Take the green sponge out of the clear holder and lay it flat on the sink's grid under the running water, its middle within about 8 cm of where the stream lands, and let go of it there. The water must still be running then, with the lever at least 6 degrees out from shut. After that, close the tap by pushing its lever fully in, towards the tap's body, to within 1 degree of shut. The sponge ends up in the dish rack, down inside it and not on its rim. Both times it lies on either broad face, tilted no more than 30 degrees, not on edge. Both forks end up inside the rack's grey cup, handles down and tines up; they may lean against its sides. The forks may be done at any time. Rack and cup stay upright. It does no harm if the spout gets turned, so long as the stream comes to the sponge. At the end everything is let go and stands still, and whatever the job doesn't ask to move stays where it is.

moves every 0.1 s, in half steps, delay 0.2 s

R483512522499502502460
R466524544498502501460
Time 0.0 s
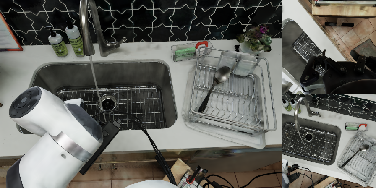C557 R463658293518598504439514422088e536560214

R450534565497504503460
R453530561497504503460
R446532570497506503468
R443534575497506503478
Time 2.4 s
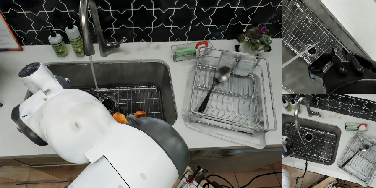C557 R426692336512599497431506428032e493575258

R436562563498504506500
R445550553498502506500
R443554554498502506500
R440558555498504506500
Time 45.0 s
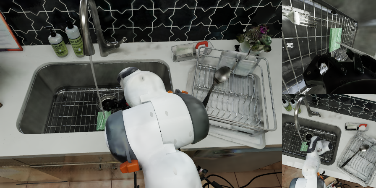C557 R463723362431572493428431490066e509589285

R564484467499450481500
R556488473500448479500
R551494475500448479500
R542498477500446479500
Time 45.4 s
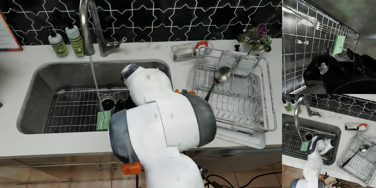C557 R473721357442579479426439472066e510587284

R536502477498446477500
R531506480498446477500
R528508481498446477500
R528512483498448477500
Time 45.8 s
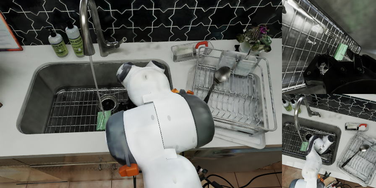C557 R478721354458585468429448453066e508587283

R529514486499448475500
R531516488499448475500
R531516488499448475500
R532516491497448474500
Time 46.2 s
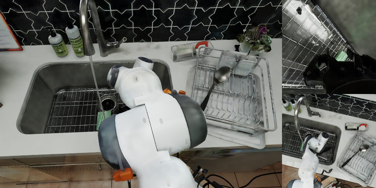C557 R481721351477590462438456435066e505587282

R532516491498448472500
R533516493498448472500
R533514495500448473500
R533514495500448473500
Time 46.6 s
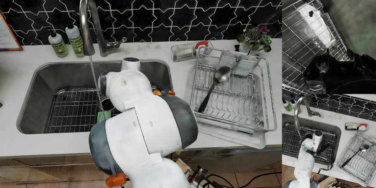C557 R483723348497592461452464420066e500588280

R533514495500448473500
R527512500500462479500
R528512498500464479500
R532512499502462480500
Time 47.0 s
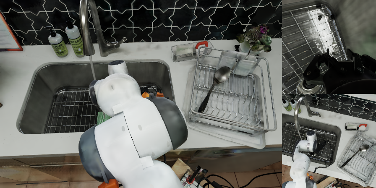C557 R485724346517591463469469410066e496588279

R531512501501468482500
R527514500504466480500
R527514500504462480500
R527512502505466483500
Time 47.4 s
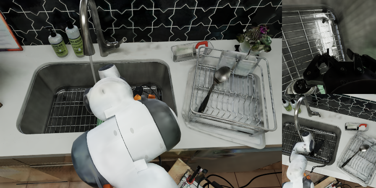C557 R487725344529590467481471406066e493588277

R522510504504476487500
R519506508502486492500
R520502510502492494500
R519502512501494496500
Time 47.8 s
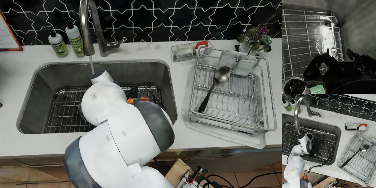C557 R488726343538588472492473404066e490588275

R519502512501496496500
R512502510
R507504506
R503504505
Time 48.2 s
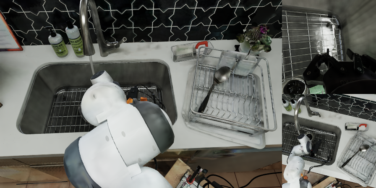C557 R490726344540588473493474404066e490588275

R499504502
R498504501
R498504501
R496502501
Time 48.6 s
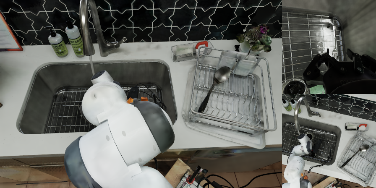C557 R490726344540587473493474404066e490589275

R498502501
hold
hold
hold
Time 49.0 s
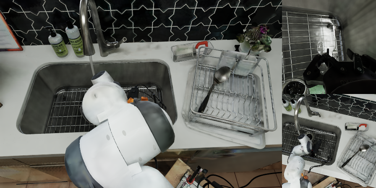C557 R490726344540588473493473404066e490589276

R497498503
hold
hold
hold
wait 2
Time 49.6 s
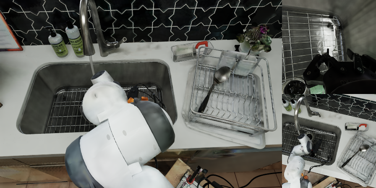C557 R490726344540588473493474404066e491589276

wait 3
R511516491501500498466
R518530487501500498466
R524540482501500498468
R526542483502500501479
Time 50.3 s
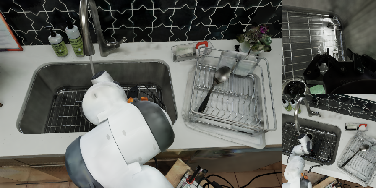C557 R491727344541587473493473404053e490590276

R522536483502500501489
R517528486
R512522487
R510518488
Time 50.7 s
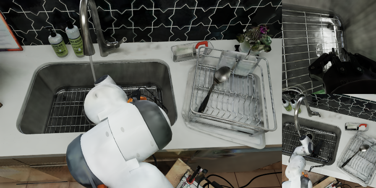C557 R494733342541587472493473404032e490592278

R510518488
R510518488
R510520488
R509514490
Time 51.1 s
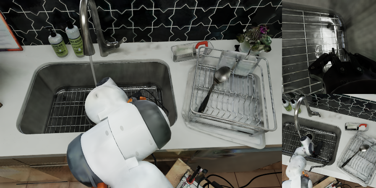C557 R495735341541587472493473404032e489593279

R507510492
R504504493
R502502494
R502502494
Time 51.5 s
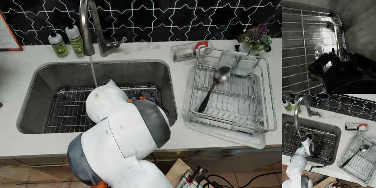C557 R496737341542587472493473404032e489593279

R502500492
R502500492
R502500492
R502500492
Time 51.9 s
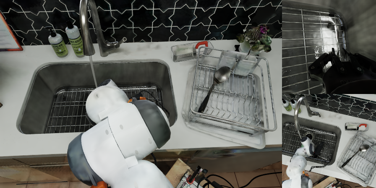C557 R496737341541587473494473404032e489593279

R502500492
R502498494
R502498494
hold
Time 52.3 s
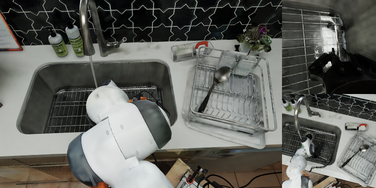C557 R496737341541587474494474404032e490592279

hold
hold
hold
hold
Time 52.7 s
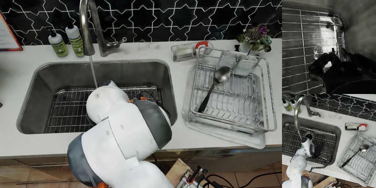C557 R496737340541587474493474404032e490592278

R498498501500500500469
R498498501500500500469
R499498502500500500471
R499498504500500500482
R501498504500500500492
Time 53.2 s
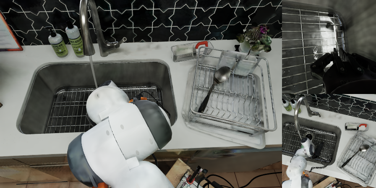C557 R496737340541587473493474404009e490592278

R499498504500500500495
R499498504500500500495
R499498504500500500495
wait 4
R501474502502502501495
R501448502
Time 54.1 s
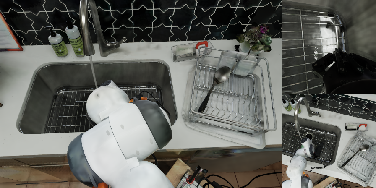C557 R496737340541587474493474404006e490591278

R509410513505510504495
R516382517508516507495
R528358527513524512495
R533348530516530515495
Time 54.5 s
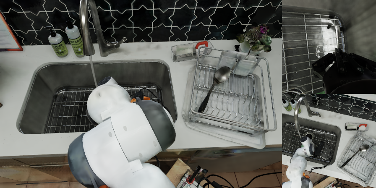C557 R495729344538589476491477403006e493587275

R537346532520534518495
R533352528521538521495
R531358528520540523495
R531364528522540525495
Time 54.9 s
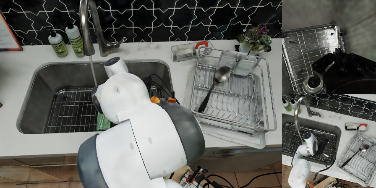C557 R501705354528594482478488403006e503577268

R534368533522540525495
R537372536524542526495
R541374539524542526495
R543376544524540526495
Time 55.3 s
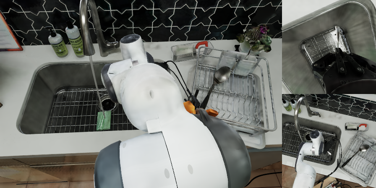C557 R508684362515599492460498409006e513569260

R548378549524540526495
R553380555526540526495
R556382558524538526495
R558382559524538524495
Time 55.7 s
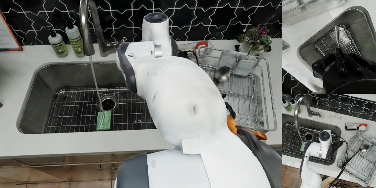C557 R518664370502600505441505419006e520564252

R561384562524536524495
R561384562524536524495
R568388561524536524495
R575392564525536522495
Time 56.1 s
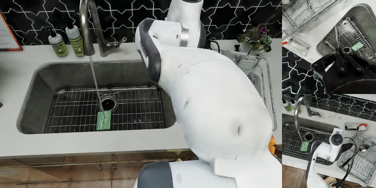C557 R530644379493598519426508433006e525563248

R587402565525536522495
R597412568527536522495
R592434564525532520495
R586456561522530517495
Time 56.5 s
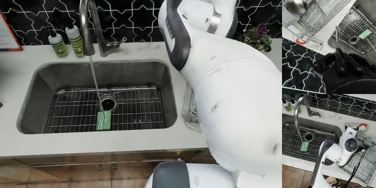C557 R544627386488593533414507449006e528562246

R578470560519526512495
R555486554514518508495
R559492555514518508495
R567496557516518509495
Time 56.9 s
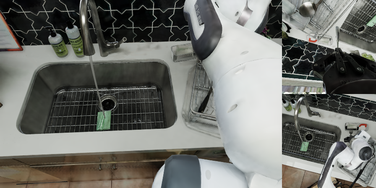C557 R558619391486588545407504463006e530562247

R581496559519520508495
R571498550515516504495
R573502549515514504495
R577504552517516505495
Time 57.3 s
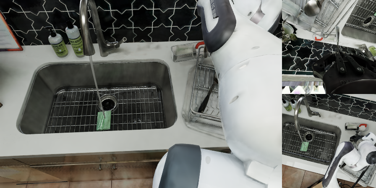C557 R568618395486584553404501474006e531563250

R586506554519518506495
R574510547516514503495
R576514547514512502495
R580514548516514503495
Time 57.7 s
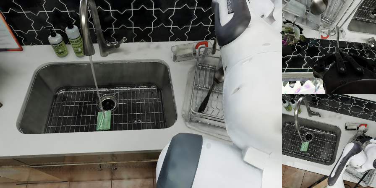C557 R579617399488579560401497483006e532565254

R587514551518516503495
R576516545515514500495
R569518543513512500495
R559516542513508500495
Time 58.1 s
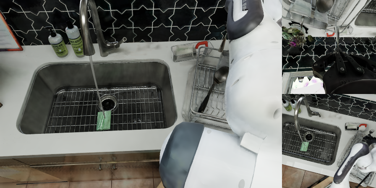C557 R591618402490574566401494491006e533567258

R552514542511508499495
R547514539511506499495
R539514536509506496495
R532512534509504496495
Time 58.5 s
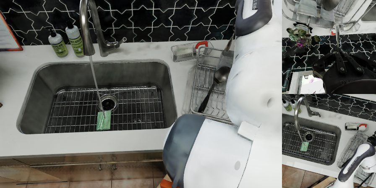C557 R598620404492571570400492496006e535569262

R526512533507504496495
R525510530507502496495
R525510530507502496495
R525510528507502496495
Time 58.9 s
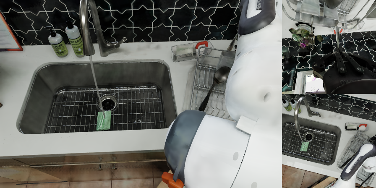C557 R602621405493569572400491499006e536570264

R521510527506502495495
R516510525506500495495
R511508526504500495495
R507508525504500495495
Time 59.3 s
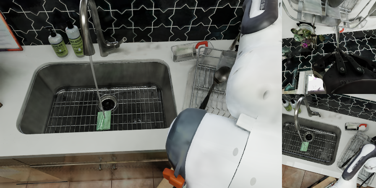C557 R604621406493568573401490500006e536571265

R507506525504500495495
R506508523504500495495
R506508521
R504506514
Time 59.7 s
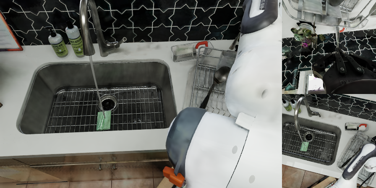C557 R605621407494568573400491501006e536571266

R504502507
hold
R501496498
R499496496
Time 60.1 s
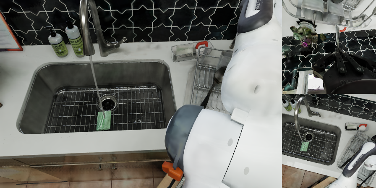C557 R605622409495567574400492500006e536573268

R499498496
R497500495
R497500495
R497500495
R497500495
R497500495
R497500495
R497500495
R497500495
R497500497
R497500497
R497500497
R497500497
R497502497
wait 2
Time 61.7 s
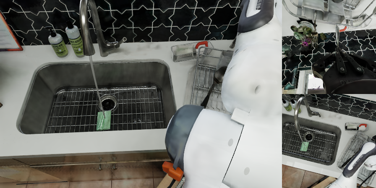C557 R606622409495567574400492501006e536572268

hold
hold
hold
hold
hold
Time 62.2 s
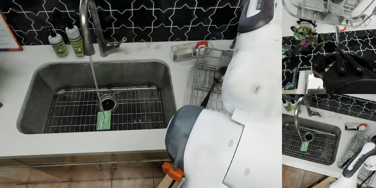C557 R605622409495567574400492500006e536572268

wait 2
R500530494498498499495
R499558489497498497495
R498558491
R498568491497498497495
